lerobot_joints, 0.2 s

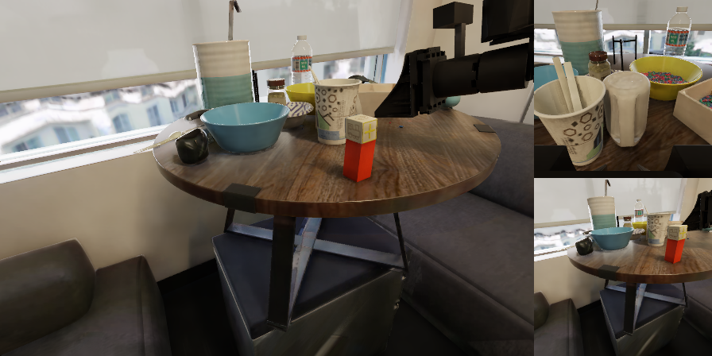R joints 1 113 43 58 -6 0, 489 27 54, 97 13 -22, 13 -99 -2, 32. Camera 207 493 189, 74 -48 -47, -57 -82 -6
{"j1.pos": 1.0, "j2.pos": 113.4, "j3.pos": 42.7, "j4.pos": 57.9, "j5.pos": -6.3, "j6.pos": -0.4, "grip.pos": 43}

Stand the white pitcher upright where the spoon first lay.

{"j1.pos": 0.6, "j2.pos": 113.3, "j3.pos": 44.4, "j4.pos": 57.8, "j5.pos": -7.1, "j6.pos": -1.2, "grip.pos": 44}
